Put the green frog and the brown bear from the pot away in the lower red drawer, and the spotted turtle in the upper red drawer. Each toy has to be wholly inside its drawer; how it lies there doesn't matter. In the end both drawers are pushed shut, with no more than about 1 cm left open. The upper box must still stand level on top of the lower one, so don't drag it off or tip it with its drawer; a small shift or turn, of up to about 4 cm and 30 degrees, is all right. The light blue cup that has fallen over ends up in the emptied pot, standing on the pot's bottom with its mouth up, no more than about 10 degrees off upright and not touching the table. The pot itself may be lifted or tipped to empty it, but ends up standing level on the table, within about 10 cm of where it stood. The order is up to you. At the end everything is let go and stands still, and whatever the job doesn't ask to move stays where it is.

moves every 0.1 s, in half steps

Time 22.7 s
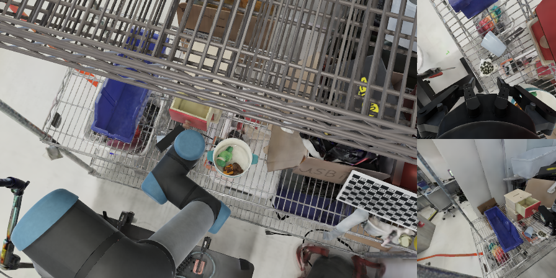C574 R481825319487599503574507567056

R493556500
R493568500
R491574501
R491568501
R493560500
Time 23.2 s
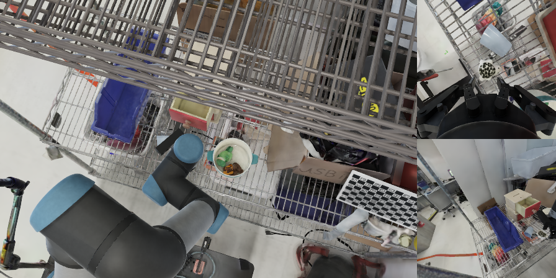C574 R480835319487599503574507567056

R494542499
R497526500
R497514500
R500506500
hold
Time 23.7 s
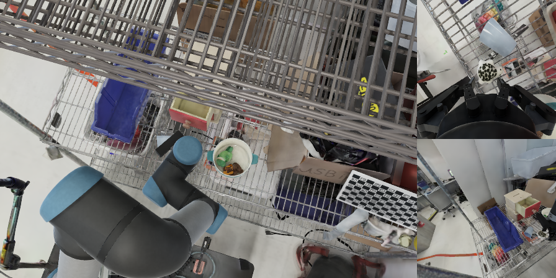C574 R479839319487599503574507567056

hold
hold
hold
R500500500499500498460
R500500500499500498460
R500500500500500500460
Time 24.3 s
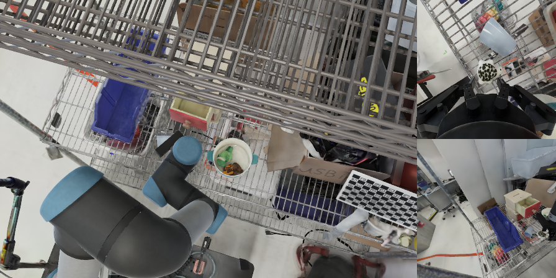C574 R479839319488599503574507567049

hold
R503486500500500500460
R504472499500500500473
R506436501497504500474
R508402501495508496474
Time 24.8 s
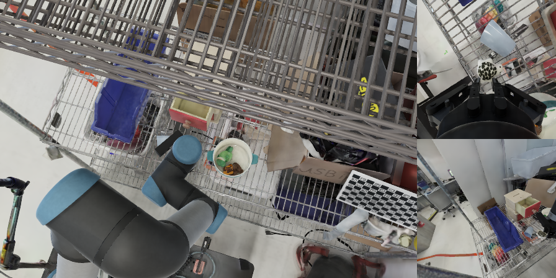C574 R479836319487599502574508567027

R508362504488518494474
R506332508481528491490
R502310510476536490490
R501296512473540490490
R501290512470544489490
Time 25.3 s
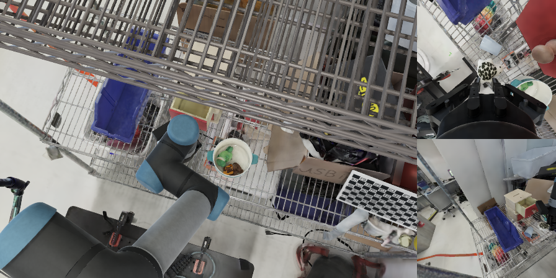C574 R480813320491599494583511554027

R499286513470544489490
R503292525466550487490
R507298537464554487490
R517328566458560483490
R526358592455568481490
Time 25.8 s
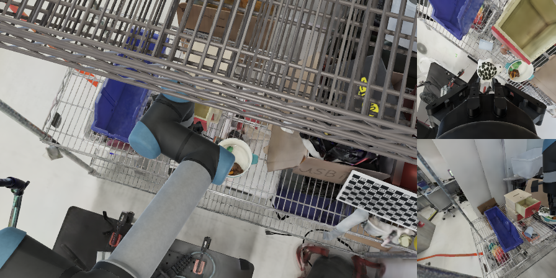C574 R481784325493597477595513528027

R535408619452570480490
R542450639450572481490
R543482641454566483490
R542502637457560484490
R536510609466548487490
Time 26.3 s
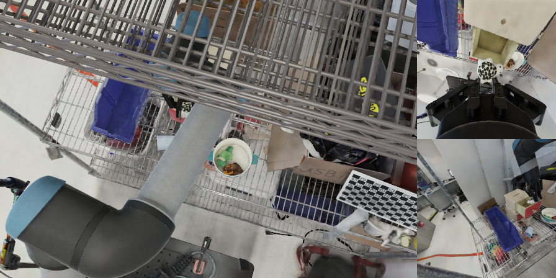C574 R487776344490590457599506490026

R527512586473538490490
R518508556483524493490
R511504534489514495490
R505502518494508499490
R503500508
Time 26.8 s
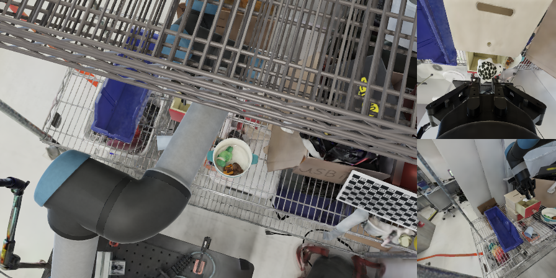C574 R490777353487586450597501477026

R501500504
hold
hold
hold
R500510500
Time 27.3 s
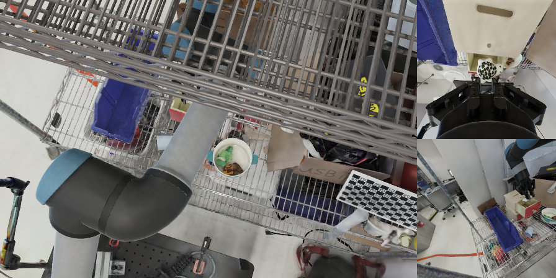C574 R490777354487586450597501476026

R502522499
R502550499
R502576499
R500588497
R499592498
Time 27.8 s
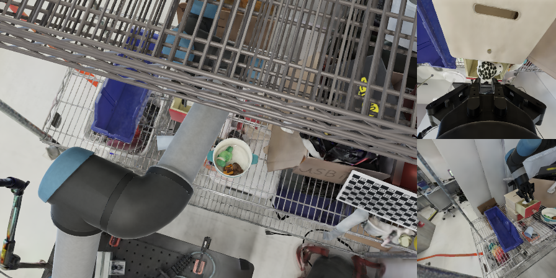C574 R490784354487586450597501476026

R499580498
R499570498
R499548498
R499532498
R499520498
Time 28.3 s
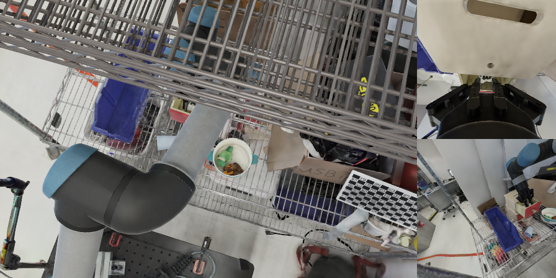C574 R490793354487586450597501476026

R499512498
R499508498
R499504498
hold
hold
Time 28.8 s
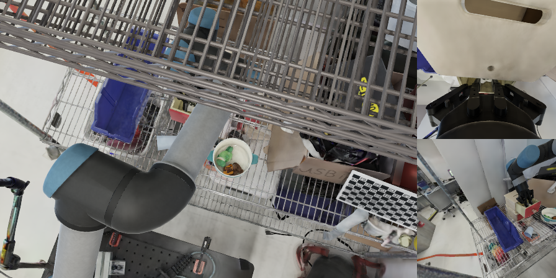C574 R490795354487586450597501476026

hold
hold
R500498500500500500516
R500496500500500500516
R500484500500500500516
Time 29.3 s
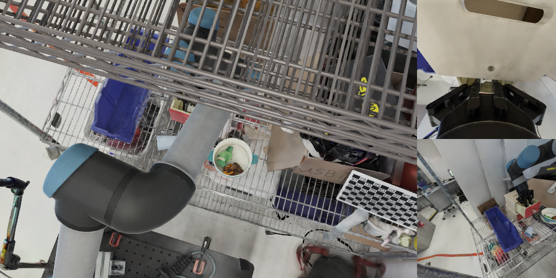C574 R490795353487586450597501476028

R502470499500500500516
R502442499502500499513
R503416500
R502416499515502494500
R500426497529504489500
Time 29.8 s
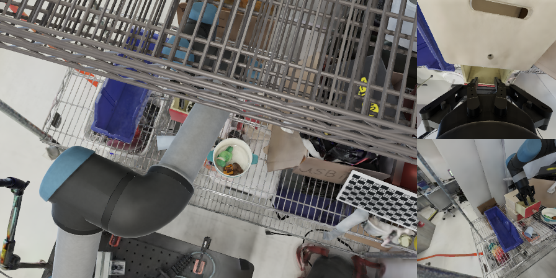C574 R490787353487586451597501476042

R497444492552506483500
R495460489570510478500
R494472485586512473500
R493476483599514470500
R493478483596514469500
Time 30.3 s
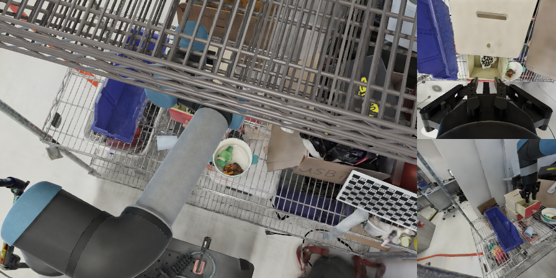C574 R489782352496599486596500472042

R493478483592512472500
R494480485574510477500
R495482486558508481500
R498486490538506488500
R500490493524504493500
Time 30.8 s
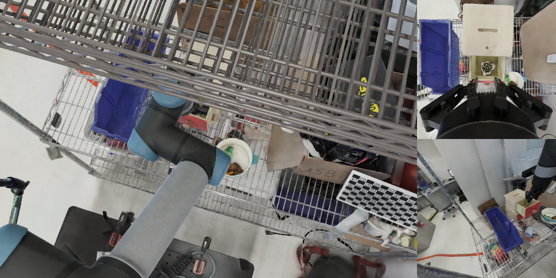C574 R488780350508597522594500467042

R502492496512502496500
R503494498506502498500
R503496498
R503496498
R504496499
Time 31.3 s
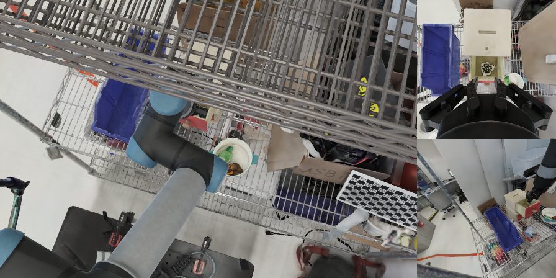C574 R488780350509596525594500466042

R503496500
hold
hold
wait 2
R498506494504500499520
R495514486509500496520
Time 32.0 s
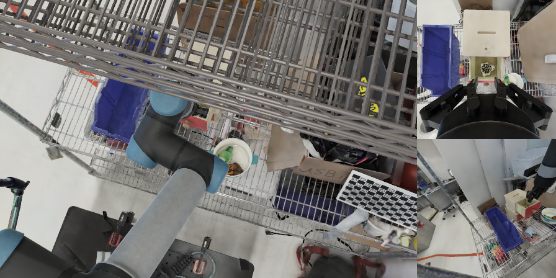C574 R488779350509596526594500466042

R488530469521500492520
R481546452531500488520
R477560436540498484507
R471570425546498482500
R476578438543498484500
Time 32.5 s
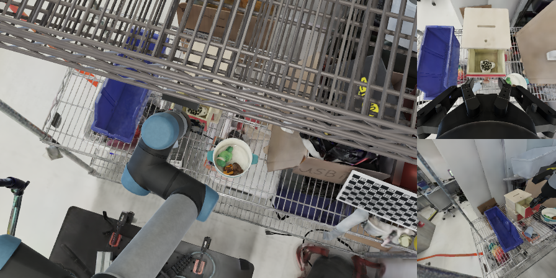C574 R486786343515590541594500466062

R482584454538500485500
R495586489527500490500
R505588521517500493500
R517570552508500497500
R526554575
